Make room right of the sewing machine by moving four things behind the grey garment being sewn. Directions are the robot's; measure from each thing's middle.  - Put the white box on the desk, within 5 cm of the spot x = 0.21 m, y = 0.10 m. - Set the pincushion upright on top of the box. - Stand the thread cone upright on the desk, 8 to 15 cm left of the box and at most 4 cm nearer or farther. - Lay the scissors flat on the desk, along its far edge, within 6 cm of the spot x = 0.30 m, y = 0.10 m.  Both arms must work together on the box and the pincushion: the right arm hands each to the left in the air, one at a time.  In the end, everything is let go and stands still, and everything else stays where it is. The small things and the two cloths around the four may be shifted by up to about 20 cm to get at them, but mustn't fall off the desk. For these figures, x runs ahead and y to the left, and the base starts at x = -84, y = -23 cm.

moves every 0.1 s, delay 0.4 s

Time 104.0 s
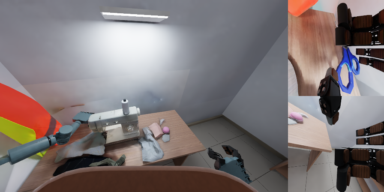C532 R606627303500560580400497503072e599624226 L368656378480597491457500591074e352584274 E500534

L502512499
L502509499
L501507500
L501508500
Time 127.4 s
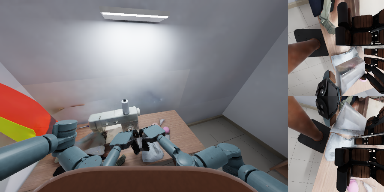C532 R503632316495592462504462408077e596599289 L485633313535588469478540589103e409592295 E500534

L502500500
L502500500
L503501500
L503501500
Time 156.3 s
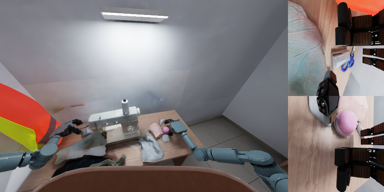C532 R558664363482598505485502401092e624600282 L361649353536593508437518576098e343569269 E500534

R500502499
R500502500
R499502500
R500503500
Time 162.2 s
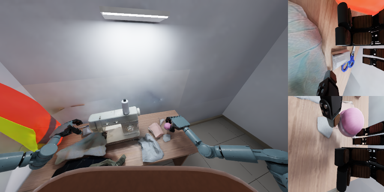C532 R557649359483598496486493401059e634593280 L361649353536593508437518576098e343569269 E500534

R487497492499500502500
R490498494
R490499494
R488499493500500501500
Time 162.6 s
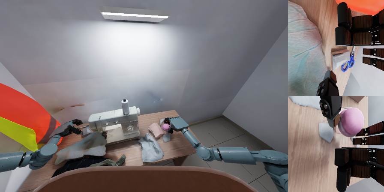C532 R552648355481598496486493401059e633595280 L361649353536593508437518576098e343569269 E500534

R487499492
R488499492500499502500
R487498492
R488498492
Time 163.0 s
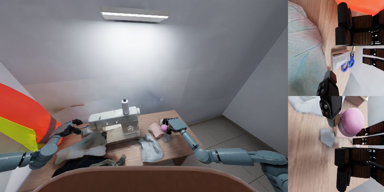C532 R548647353480598495486492401059e630597280 L361649353536593508437518576098e343569269 E500534

R489499493500500501500
R489499493
R488499493500500502500
R487499492
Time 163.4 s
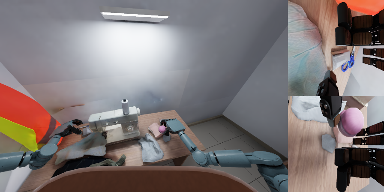C532 R543647350478597495487492401059e628598280 L361649353536593508437518576098e343569269 E500534

R487499492
R487499492499500502500
R487499492
R490499493
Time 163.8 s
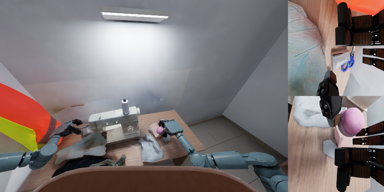C532 R538646347476597495487492401059e625600280 L361649353536593508437518576098e343569269 E500534

R489499493
R488500493500500502500
R487500492
R488500492
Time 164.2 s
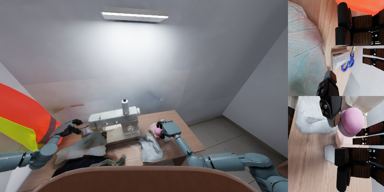C532 R533646344475597495487491401059e621602280 L361649353536593508437518576098e343569269 E500534

R487500492500500501500
R487500492500500502500
R491500494
R491500494
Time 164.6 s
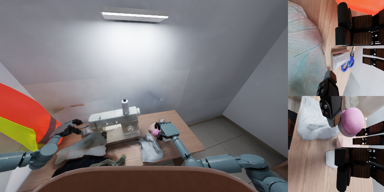C532 R528645341472596495487491401059e617604280 L361649353536593508437518576098e342569269 E500534

R489501493500499501500
R488501492500499502500
R489501492
R488501492499500502500
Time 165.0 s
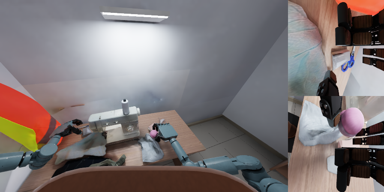C532 R524645338471596495487491401059e614606279 L361649353536593508437518576098e342569269 E500534

R487501492
R492501495
R492501495
R490501493500500501500
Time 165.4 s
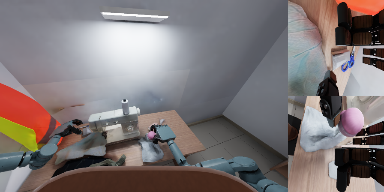C532 R519645335469595495488490401059e610608279 L361649353536593508437518576098e342569269 E500534

R488502491500500502500
R488502492
R488502492500500502500
R489502493
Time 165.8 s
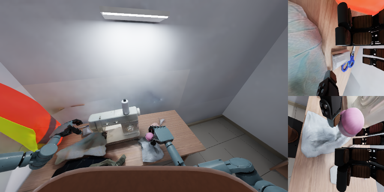C532 R515646333468595494488490401059e606609278 L361649353536593508437518576098e342569269 E500534

R489502493
R488502492500500501500
R488502492
R488502492500500502500
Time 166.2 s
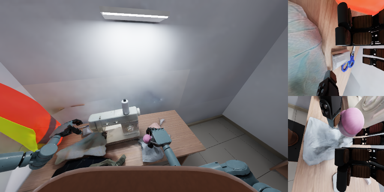C532 R510647329465594494488489401059e602611276 L361649353536593508437518576098e342569269 E500534

R487502492
R489502492
R489502493500499501500
R489504493500499502500
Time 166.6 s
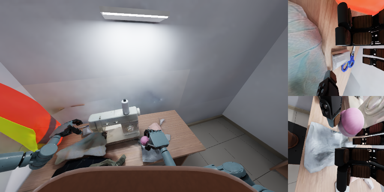C532 R505648326464593494488489401059e597612275 L361649353536593508437518576098e342569269 E500534

R489505492
R489504492499500501500
R489503493
R494502496
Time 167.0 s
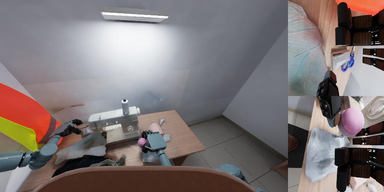C532 R501649324462592494489489401059e593613273 L361649353536593508437518576098e342569269 E500534

R496505497500500501500
R496507497
R496508496
R496507497
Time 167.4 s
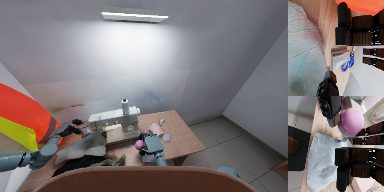C532 R496650321461592494489488401059e589614271 L361649353536593508437518576098e342569269 E500534

R496506498500500501500
R498506499
R500506499
R500506499
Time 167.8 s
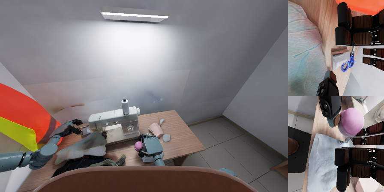C532 R495653320460591494489488401059e587614270 L361649353536593508437518576098e342569269 E500534

R500505500
R500504500
R500504500
R499503500
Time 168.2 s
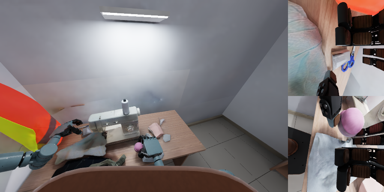C532 R495656319459591494489488401059e586615269 L361649353536593508437518576098e342569269 E500534

R500503499
R500503499
R500503500
R500503500
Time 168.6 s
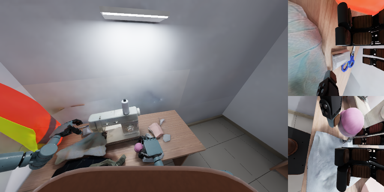C532 R494657319459591494489488401059e585615268 L361649353536593508437518576098e342569269 E500534

R500502500
R500502500
R500503500
R500503500
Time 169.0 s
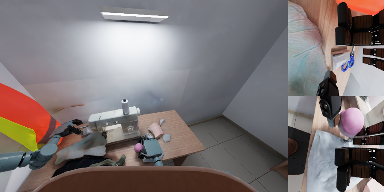C532 R495659319459591494489488401059e585615268 L361649353536593508437518576098e342569269 E500534

R500502500
R500502500
R500502499
R500502500
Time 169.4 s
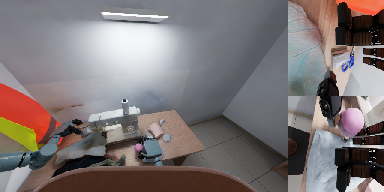C532 R495660319459591494489488401059e585615267 L361649353536593508437518576098e342569269 E500534

R500502500
hold
hold
hold
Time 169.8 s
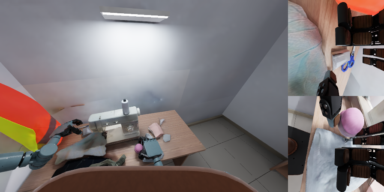C532 R495660319459591494489488401059e585615267 L360649353536593508437518576098e342569269 E500534

hold
L503501496500501501500e500500500
L511503488501505504500e500502500
L522504477502509506500e501504500
L533504465503513507500e501506500
L542500456505516506500e502508500
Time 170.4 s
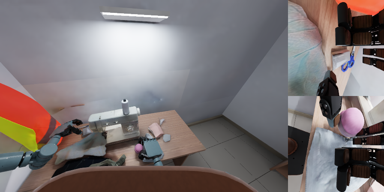C532 R495661319459591494489488401059e584615267 L361649353536593507437518576098e343569269 E500534

L550493449507517503500e502509501
L553486445507517498500e503510501
L550480444506516494500e502509501
L542474447505513491500e502508500
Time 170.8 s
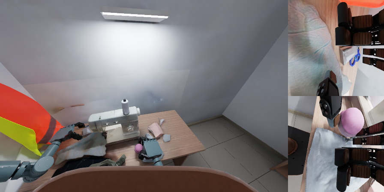C532 R495661319459591494489488401059e584615267 L371649341528596507449509585098e343571269 E500534

L532474455504509489500e502508500
L522478467502506491500e502507501
L513487480501503494500e501504501
L505495492e501502500
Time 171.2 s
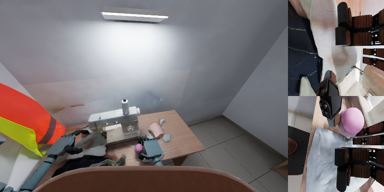C532 R495661319459591494489488401059e584615267 L392642319534593511470500595098e344574269 E500534

L501500498
hold
hold
hold
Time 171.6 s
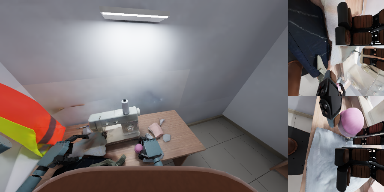C532 R495661319459591494489488401059e584615267 L400634307545589511477499597098e345577269 E500534

L512501500500501499500e504506503
L543502500500503494500e517523509
L577499497499504487500e534543514
L596493491497504483500e548553512
L597485485496503482500e554553506
L581481485496502483500e551544499
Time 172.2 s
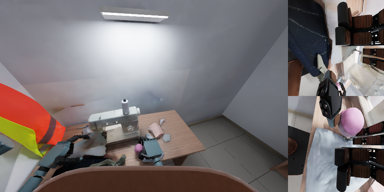C532 R495661319459591494489488401059e584615267 L405634307546588511478499598098e347580270 E500534

L551485489497501488500e534527497
L520493495498500495500e515511498
L504498499
hold
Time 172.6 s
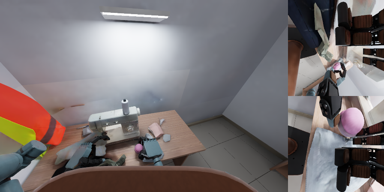C532 R495661319459591494489488401059e584615267 L442631303565576505484507598098e364599274 E500534

hold
hold
L506507502500500503500e507503502
L522524508500501508500e525507509
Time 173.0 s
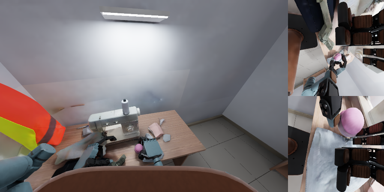C532 R495661319459591494489488401059e584615267 L451628301571571503485510598098e372605274 E500534

L541539516500501513500e545509515
L552542523500500515500e560508518
L553536524498499514500e563502516
L546525521498498512500e555498512
L531511514499498507500e537497506
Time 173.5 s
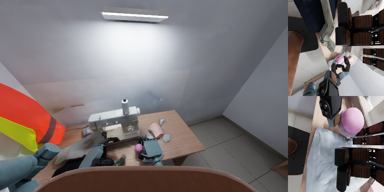C532 R495661319459591494489488401059e584615267 L457635303564577502484510598098e379606276 E500534

L513503505e515498502
L503500501
hold
hold
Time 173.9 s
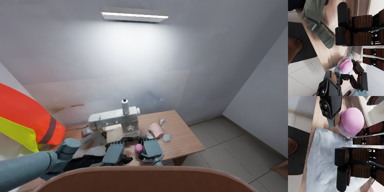C532 R495661319459591494489488401059e584615267 L476649312547588501481509598098e401608281 E500534

hold
L502504503499499500493
L504507506498498501493
L504507506
L502504504
L501504503499498501493
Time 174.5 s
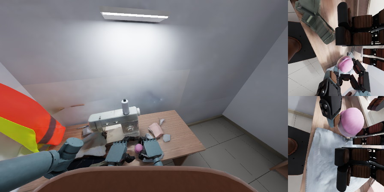C532 R495661319459591494489488401059e584615267 L478650313546589501480509597098e405607281 E500534

L502505504499498501493
L504505504499499500500
L503505504499498501500
L502504503
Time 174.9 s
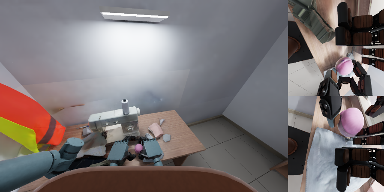C532 R495661319459591494489488401059e584615267 L480652316545589501478510597091e406608281 E500534

L502503502
L502504502
L502504502499499500500
L501504502
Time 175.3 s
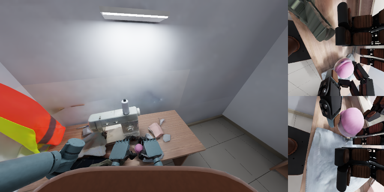C532 R495661319459591494489488401059e584615267 L481654317544590501475511596085e408608280 E500534

L501503501
L501502501
L501502500
L501503500
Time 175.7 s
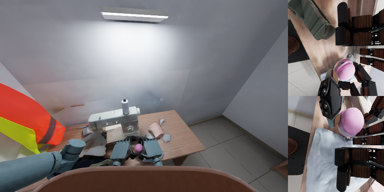C532 R495661319459591494489488401059e584615267 L481656318544590501474512596085e409608280 E500534

L501503500
L501502500
L501502500
L501503500
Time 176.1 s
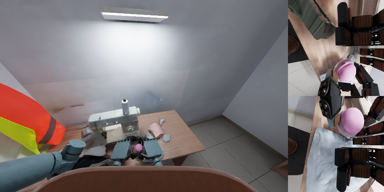C532 R495661319459591494489488401059e584615267 L482657318544590501474512596085e410609279 E500534

hold
L501501500
L501502500
L501502500
